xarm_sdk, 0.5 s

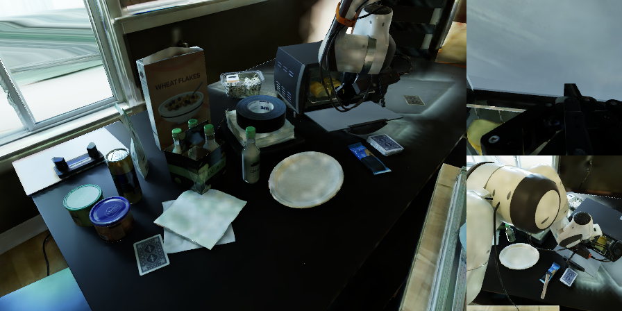R 443 -474 64, 17 -30 -94, 59 79 -14, 0. Camera 177 511 545, 51 -62 -59, -80 -60 -4
arm.set_servo_cartesian([443.4, -474.3, 63.7, -171.2, 18.2, 145.9])
arm.set_gripper_position(0)

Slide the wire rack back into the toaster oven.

arm.set_servo_cartesian([476.9, -496.5, 72.0, -171.8, 19.4, 145.1])
